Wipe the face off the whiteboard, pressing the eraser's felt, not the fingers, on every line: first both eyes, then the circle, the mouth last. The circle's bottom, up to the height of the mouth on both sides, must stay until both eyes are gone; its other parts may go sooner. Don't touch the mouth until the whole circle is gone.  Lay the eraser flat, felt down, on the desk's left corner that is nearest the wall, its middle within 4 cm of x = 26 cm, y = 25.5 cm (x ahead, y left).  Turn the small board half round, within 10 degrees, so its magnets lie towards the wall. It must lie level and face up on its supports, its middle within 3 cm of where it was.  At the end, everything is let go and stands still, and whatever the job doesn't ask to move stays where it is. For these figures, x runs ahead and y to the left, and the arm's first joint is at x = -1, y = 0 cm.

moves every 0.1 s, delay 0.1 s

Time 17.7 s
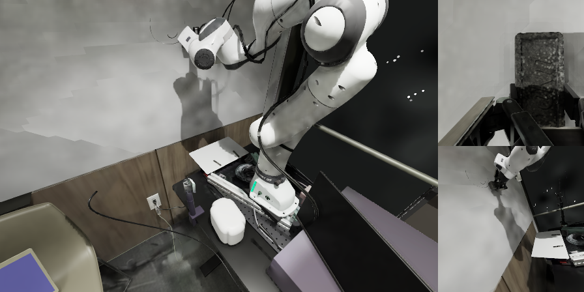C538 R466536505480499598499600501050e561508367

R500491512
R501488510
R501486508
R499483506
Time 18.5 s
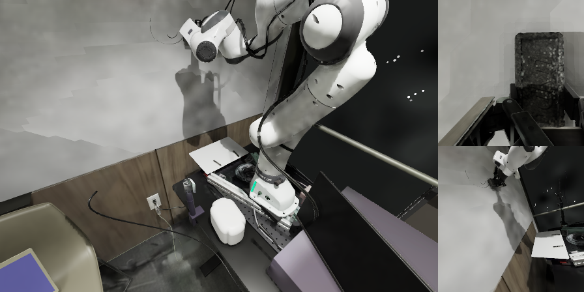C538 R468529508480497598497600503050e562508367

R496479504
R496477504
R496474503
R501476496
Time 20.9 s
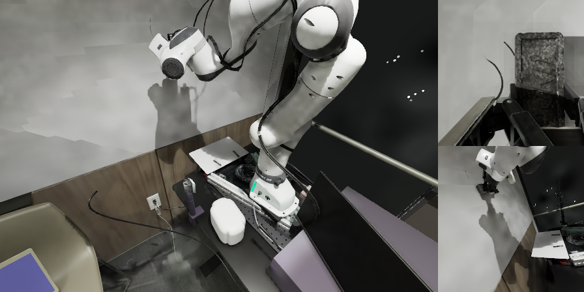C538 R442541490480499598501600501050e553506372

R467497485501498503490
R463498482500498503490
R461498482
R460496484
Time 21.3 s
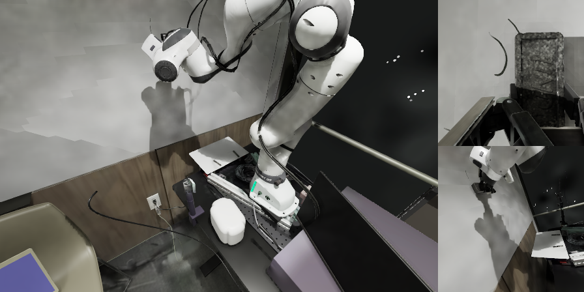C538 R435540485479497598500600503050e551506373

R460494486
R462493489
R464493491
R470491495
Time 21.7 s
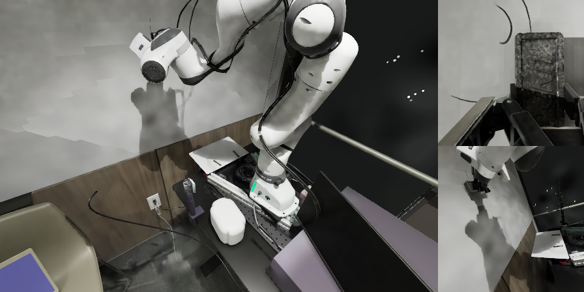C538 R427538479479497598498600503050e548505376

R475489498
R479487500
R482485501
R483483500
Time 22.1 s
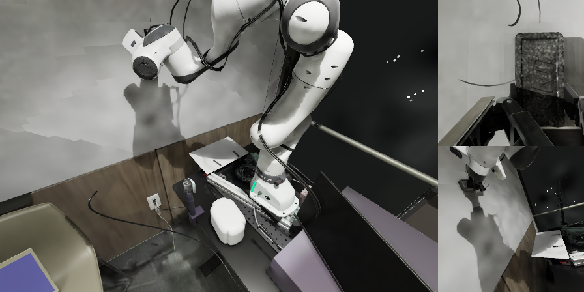C538 R423535478479497598498600503050e546505378

R482480500
R482476500
R481472499
R480466498
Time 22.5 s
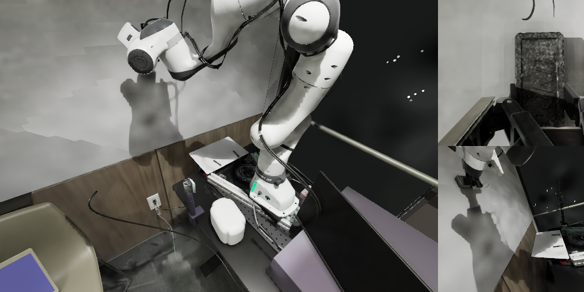C538 R421531477479497598499600502050e546505378

R479461497
R478458497
R478457496
R486466488
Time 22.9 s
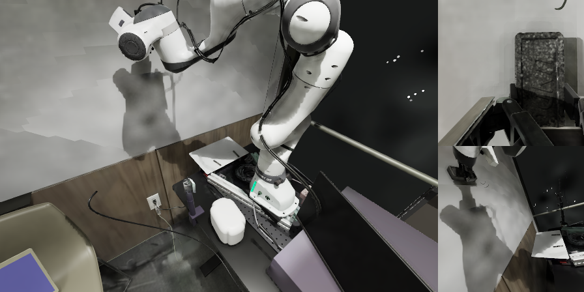C538 R419520475479497598498600503050e546505378

R495476481
R506492474
R517501468
R529524473
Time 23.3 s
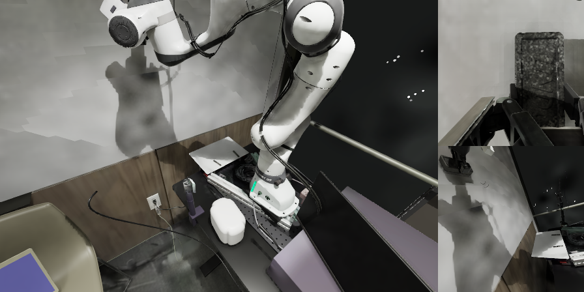C538 R418514470478499598498600501050e548505377

R539545479
R545561485
R547569489501500501490
R547570490
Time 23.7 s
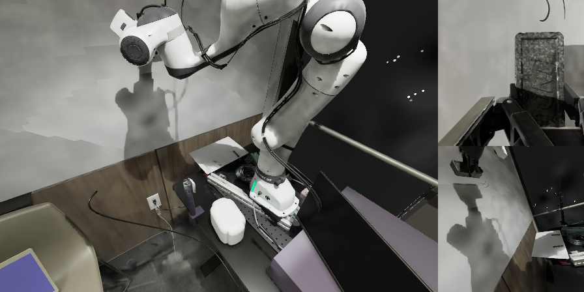C538 R427527464479500598501600501050e554507370

R546568490
R531544492502498503490
R517521494502497503490
R504502496502497503490
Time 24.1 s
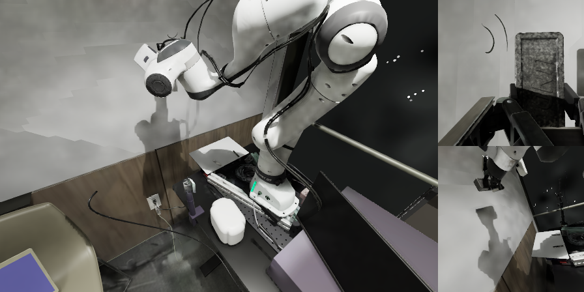C538 R439546462482501598502600499050e559508364

R497495497502496503490
R494495498502496503490
R494497498501496503490
R495498499501497502490
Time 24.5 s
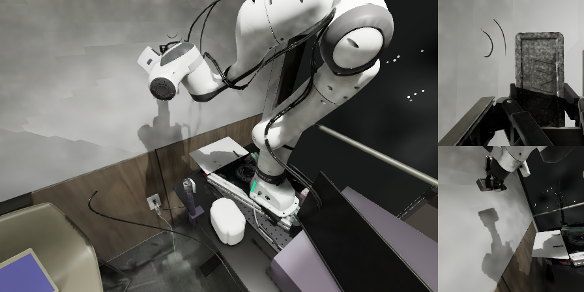C538 R441547461481500598501600500050e561509362

R497498500
R498498501
hold
hold
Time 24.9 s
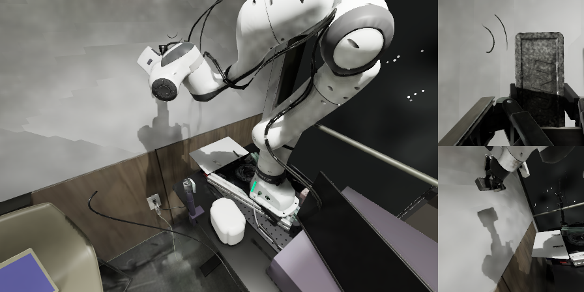C538 R440547461479499598499600501050e561509362

hold
hold
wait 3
R511494518504500495490
R522489536507500490490
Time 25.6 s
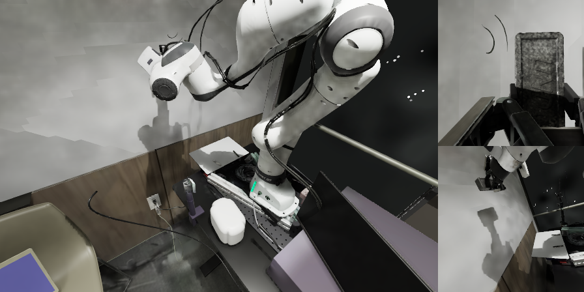C538 R440546461479498598499600502050e561509362

R533485552509501486490
R540484559510501483490
R538484558510501483490
R534485556510501483490
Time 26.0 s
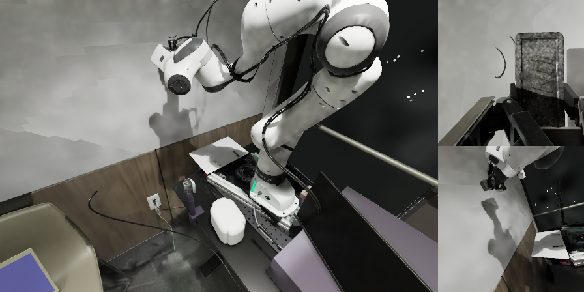C538 R448542477478492597510599511050e562510361

R518489548508501487490
R503493542505501490490
R489497532502500494490
R480500528500499496490
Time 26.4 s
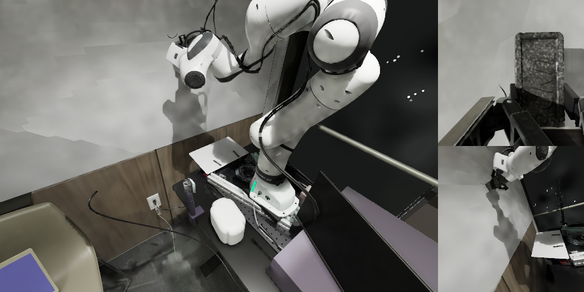C538 R457538491478485596522596519050e560509363

R477501525
R478501523
R482501518
R485501513
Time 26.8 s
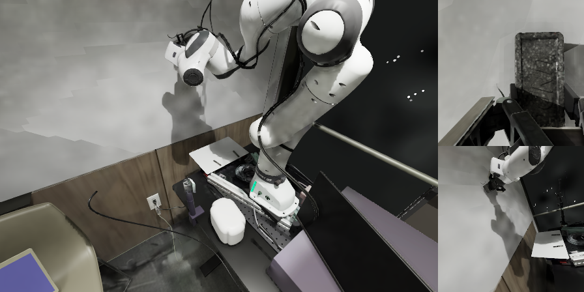C538 R453537496477486596524595520050e557507368

R487501508
R488501505
R487502501
R485503498
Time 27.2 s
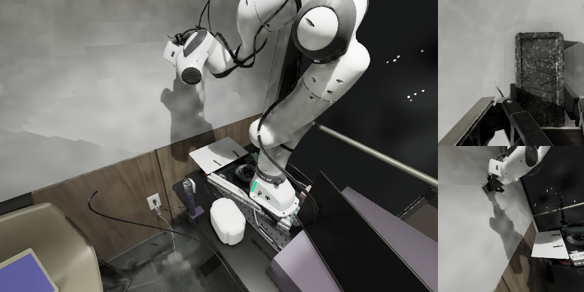C538 R452538498477486596524595519050e555506370

R482504495
R480505492
R479505492
R479506491
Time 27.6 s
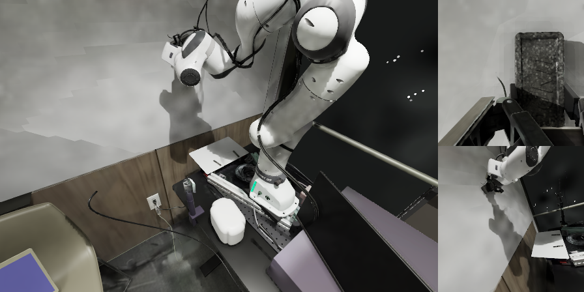C538 R449538496475486596524595520050e555506370

R486507487499503500490
R493507483499503500490
R500507474498503502490
R507509465496503504490
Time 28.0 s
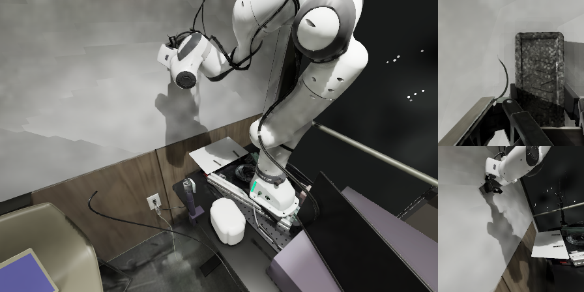C538 R445540492474487596523595520050e555506370

R504513459493503510490
R499515456490503514490
R493517456488503518490
R490520458487503520490
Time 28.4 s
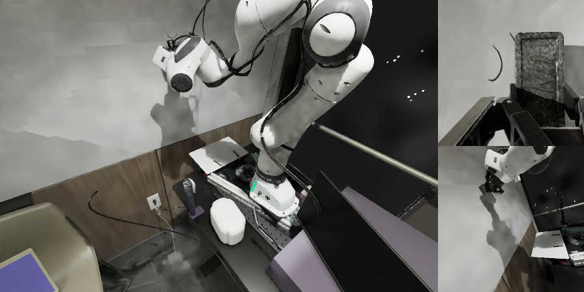C538 R444544481475492597514598511050e558507367

R493516472490503515490
R498511484494503509490
R503507495497503504490
R504505499498504502490
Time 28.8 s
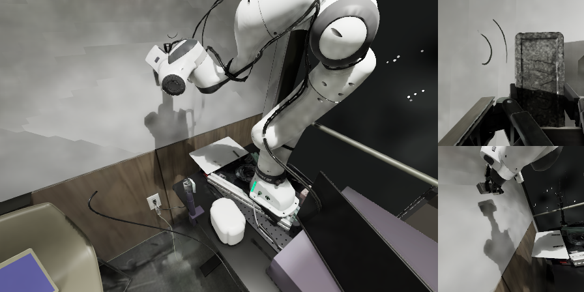C538 R441547473475498597501600503050e559508366

R504505499499504501490
R504504499499504501490
R502504498
R499504497
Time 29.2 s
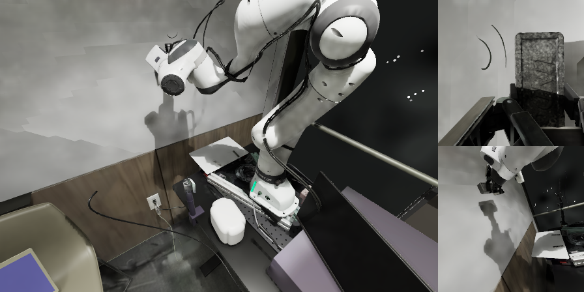C538 R442547473478498598499600502050e559508366

R498503498
R498502500
hold
hold
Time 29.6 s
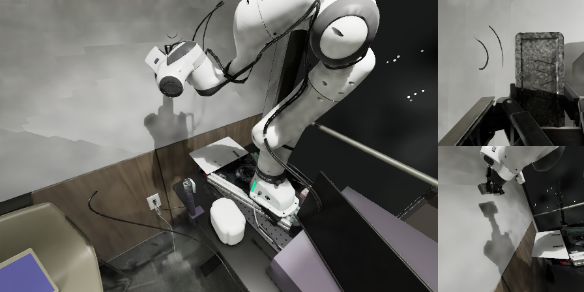C538 R442548472479498598499600502050e559507367

hold
R499498500
R499498500
R499498500
R499498500
R499498500
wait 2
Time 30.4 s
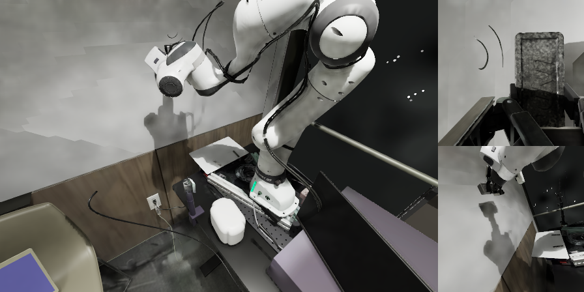C538 R442548472479498598499600502050e559507367

hold
hold
hold
R520492518503500496490
R540483535506500491490
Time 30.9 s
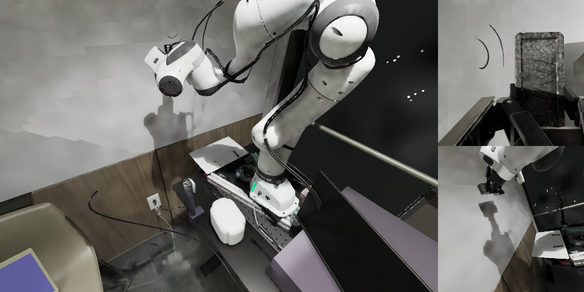C538 R442548473479498598500600502050e559508367

R559474550509499488490
R571471556511498486490
R574471553511498485490
R573473549511498485490
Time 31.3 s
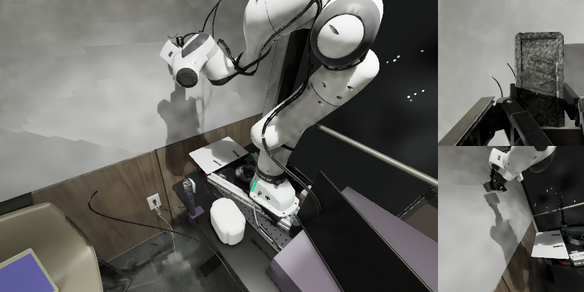C538 R453541486480493598509599509050e562508366

R550481544508498488490
R528488541506498491490
R505497531503497494490
R490502525500496497490
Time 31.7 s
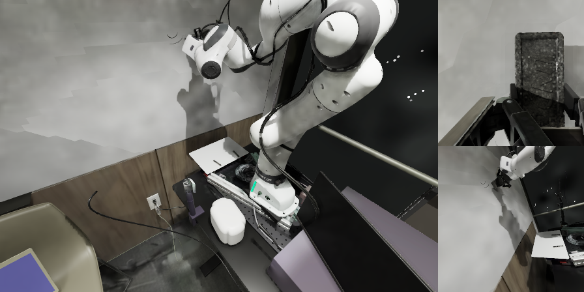C538 R472532503480485597523595520050e565509364

R485505520499496499490
R485506518498497500490
R489505515498497501490
R491504512499497501490
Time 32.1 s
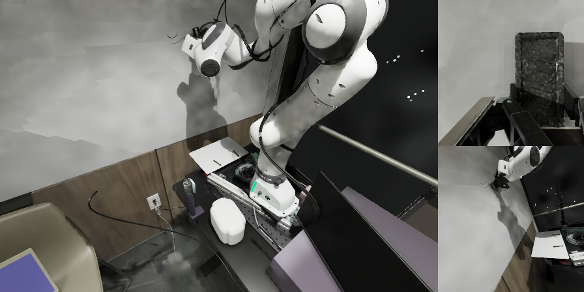C538 R469532508479485597525595520050e562507368

R494503509499497501490
R496503506499497501490
R496503506499497501490
R496503506499497501490
R496503506499497501490
R496503506499497501490
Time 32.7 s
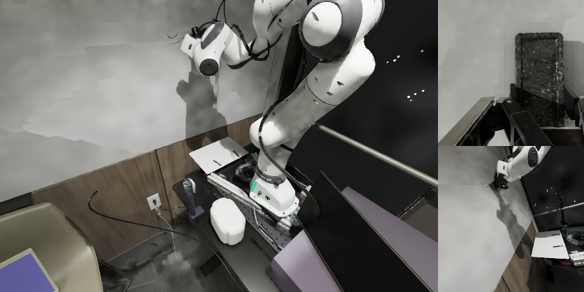C538 R469532509479485597525595520050e561507370

R496503506499497501490
R496503506
R496503506
R496503506
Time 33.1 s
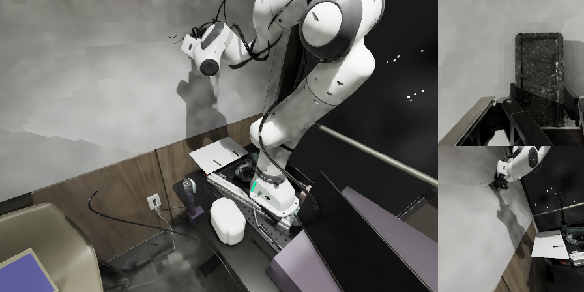C538 R468532509479485597525595520050e561507370

R496503506
R496503506
R496503506
R493505503
R491507499500498502490
R485511495500497502490
R479514490501497502490
R473518486500497502490
R468522482500497501490
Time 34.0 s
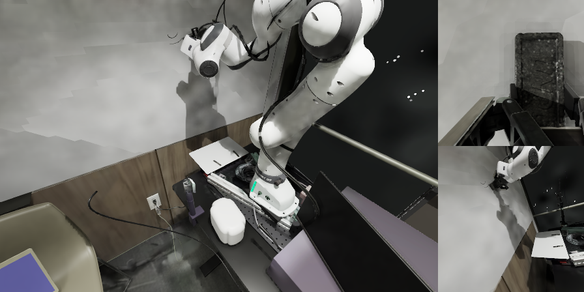C538 R467533509479484596524595521050e561507370

R466524481499497501490
R467525481498498502490
R468524482498498502490
R470523483
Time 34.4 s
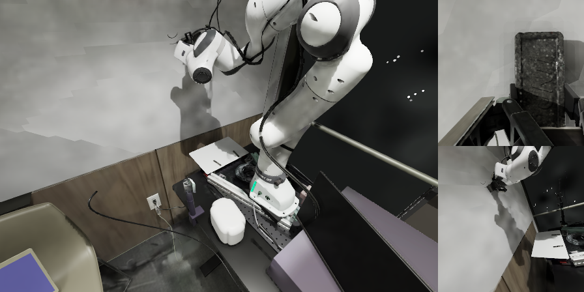C538 R460537504477483596524594523050e559506372

R472521485
R475518486
R478513489
R482507492
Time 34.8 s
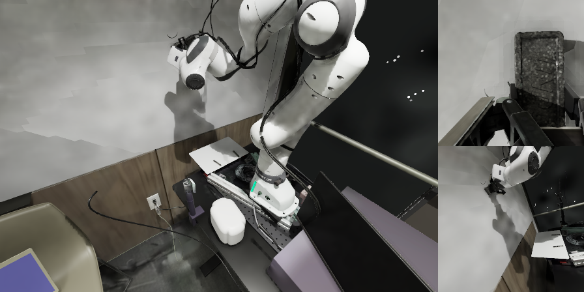C538 R453541500476483596523595523050e557506374

R486501494
R487497496
R488495496
R489493497
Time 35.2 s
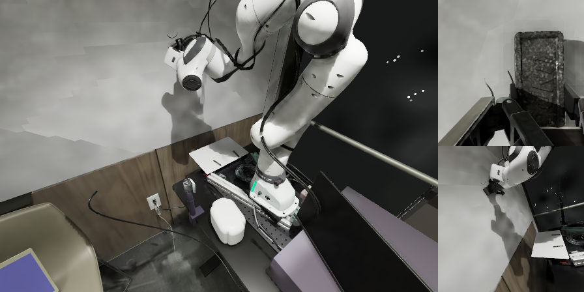C538 R451541498477483596522595522050e556506374

R489492497
R490492497
R490492497
R491493497
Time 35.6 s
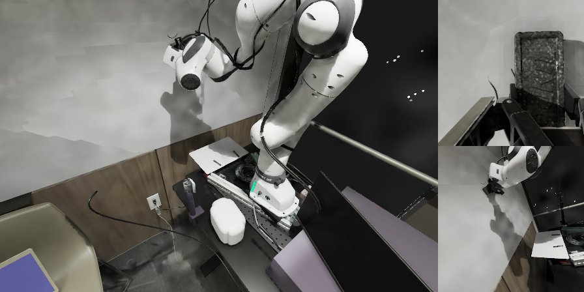C538 R451540498477483596522595522050e556505374

R496494491
R501495484
R504499471497500501490
R507504459495500504490
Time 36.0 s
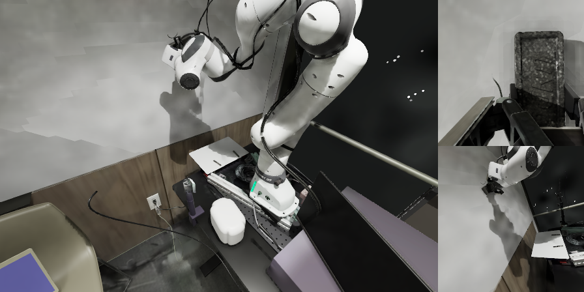C538 R450539497477483596522595522050e556506374

R499512449491500509490
R492519444488500513490
R485524444486500516490
R482526446486501518490
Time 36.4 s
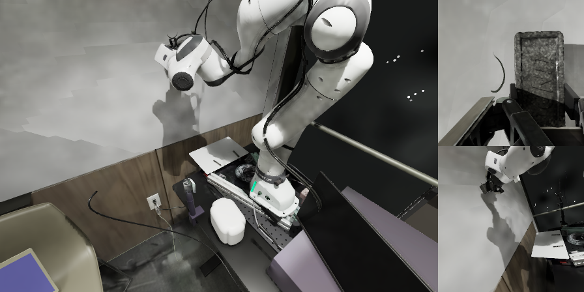C538 R445542484477491597513598512050e559506371

R490519464490501514490
R497512480494502509490
R503507495497502505490
R505505500498502503490
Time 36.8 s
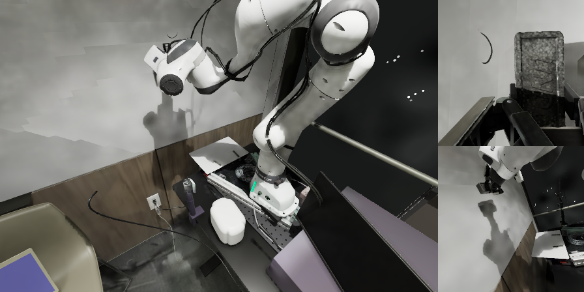C538 R440547472477498597502600502050e560507370

R505504500499502503490
R505503500499502503490
R504503500
R503502499
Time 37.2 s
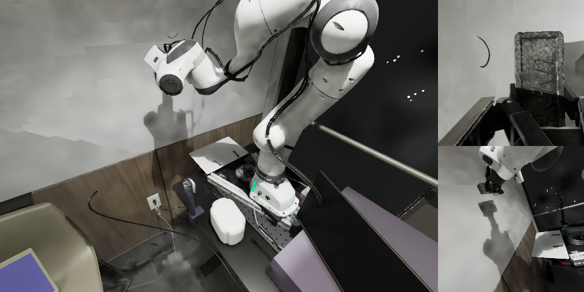C538 R441547473478499598499600501050e560507370

R502502498
R501501498
R501501498
R501501498
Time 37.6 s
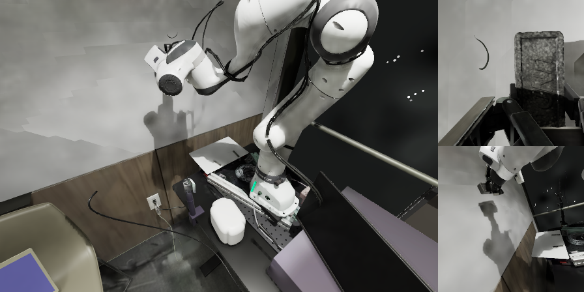C538 R441548473479499598498600501050e560507370

R501501499
hold
hold
hold
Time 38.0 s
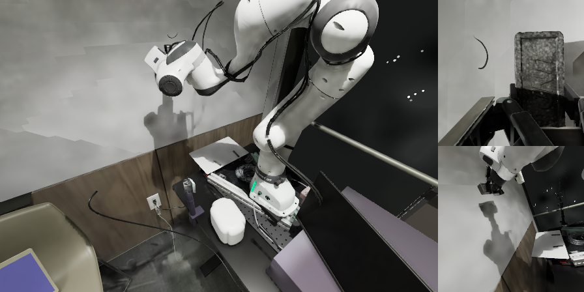C538 R441548473479499598499600501050e560507370

hold
R510489513
R519479526501500500490
R523473538502499500490
R521469543502498500490
R509475540502497499490
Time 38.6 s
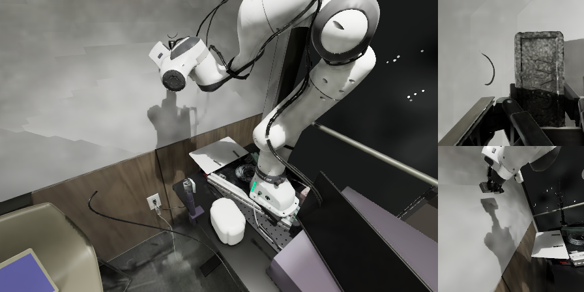C538 R446544479481498598497600502050e561507370

R497482535502497499490
R487489529501497498490
R481495526500497498490
R479497525500497499490
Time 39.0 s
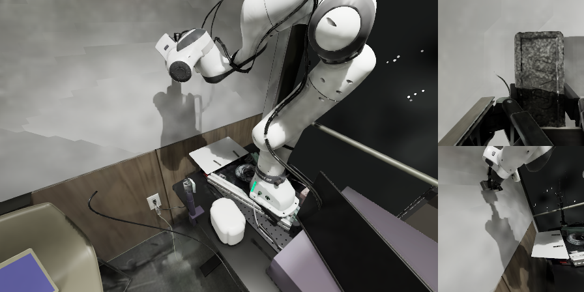C538 R449539488481496598497600504050e561507371

R479497524500496499490
R483495519500497499490
R486493514499497499490
R488489509500497499490
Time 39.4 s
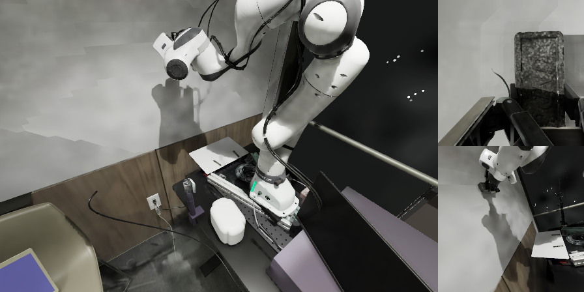C538 R445539492481496598497600503050e557506375

R490486505500497499490
R491484503500497498490
R491483502499497498490
R491481501499498497490
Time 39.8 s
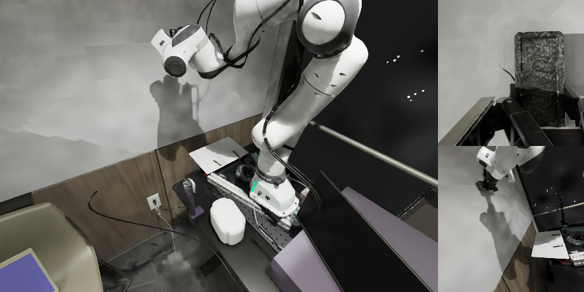C538 R444536492480495598495600504050e557505375

R492479500499498497490
R492477499499498497490
R491476498499498497490
R496477492499498497490
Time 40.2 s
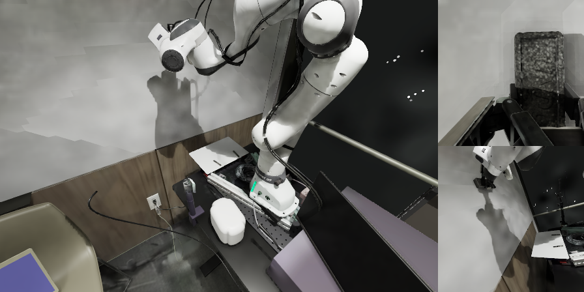C538 R442531492480495598495600504050e557505375

R501480486499498497490
R509488476499498497490
R516494467499498496490
R517512453499498496490
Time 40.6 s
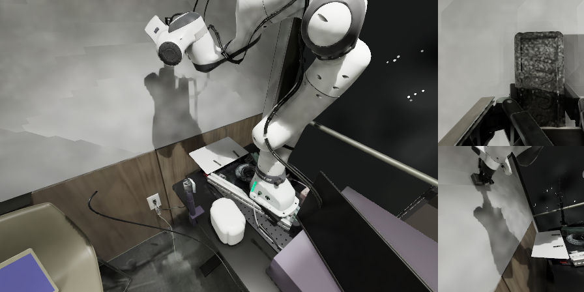C538 R442527488480496598495600503050e559506373

R516527441500499496490
R514539434500499496490
R514543432501500496490
R514544433
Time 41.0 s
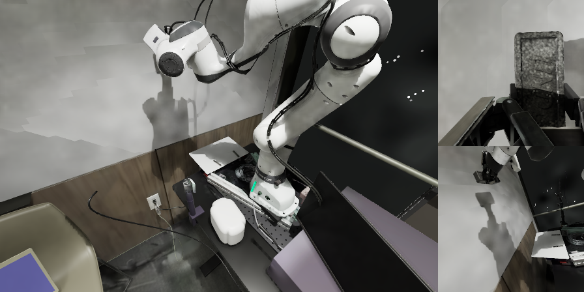C538 R443533474478498598497600501050e565508367

R514542435
R513542436
R512541436500500500490
R509527457
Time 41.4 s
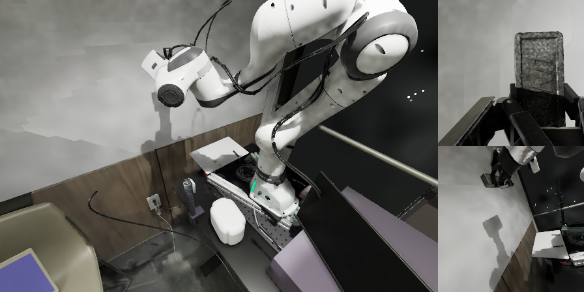C538 R446549450478499598499600501050e570511362

R506512477
R504501495
R503497502
R502496503
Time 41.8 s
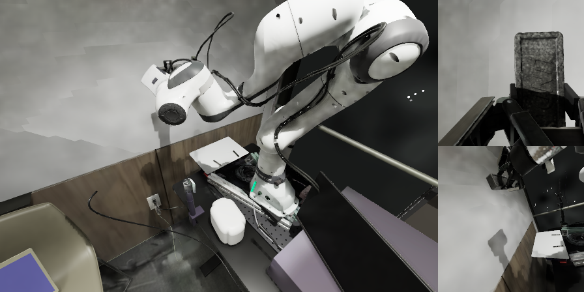C538 R447555441478499597500600501050e572512360

R502497502
R502497502
R501497502
R501498502
hold
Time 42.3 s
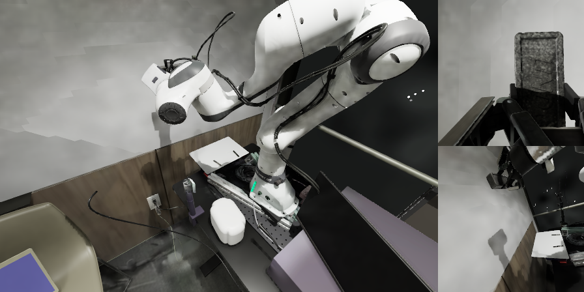C538 R448554441478498598499600502050e573512360

hold
hold
R498502500
R498501500
hold
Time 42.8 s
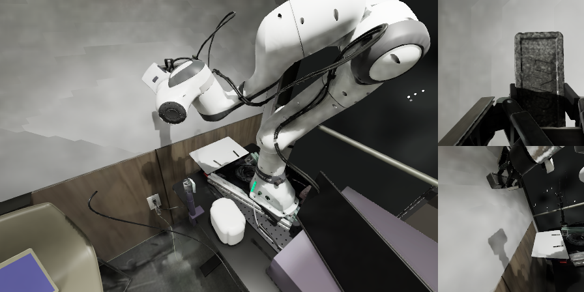C538 R448554442479498598499600501050e573512360

hold
hold
hold
hold
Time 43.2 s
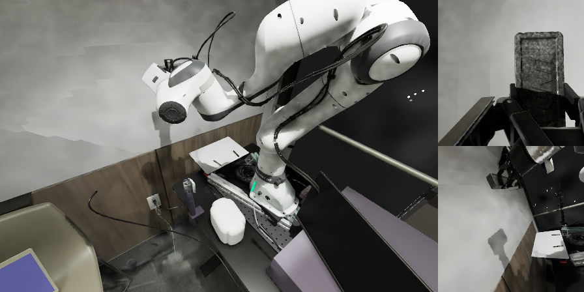C538 R448554442478499598499600501050e573512360

R502515495492507502490
R504531490485513504490
R504543484479518506490
R501550481476521506490
R499554481474522507490
